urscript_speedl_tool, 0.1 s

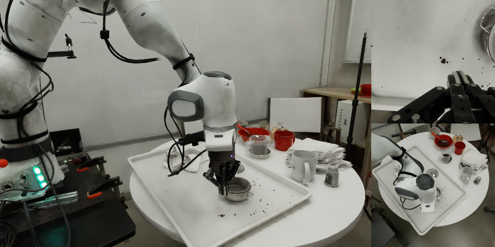R 84 397 587, 3 100 2, 82 -3 56, 3. Camera 485, -2 29 96, 100 7 0

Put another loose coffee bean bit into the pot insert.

speedl(in_tool([0.059, 0.128, -0.004, 0.03, 0.02, -0.08]), a=5)
rq_move(254)
